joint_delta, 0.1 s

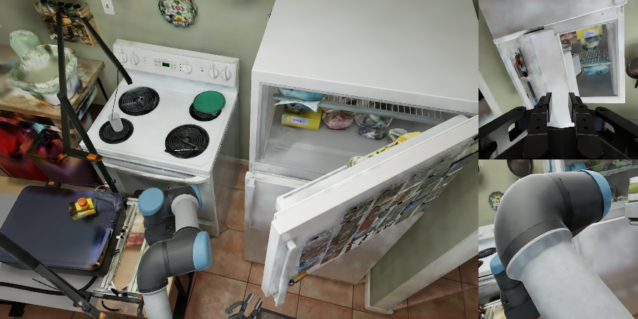R joints -260 -36 74 -205 43 183, 395 -450 309, 60 78 16, -79 57 23, 22. Camera 326 -713 1481, 4 58 -81, 100 -6 0

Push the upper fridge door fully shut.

R538562275590469484501
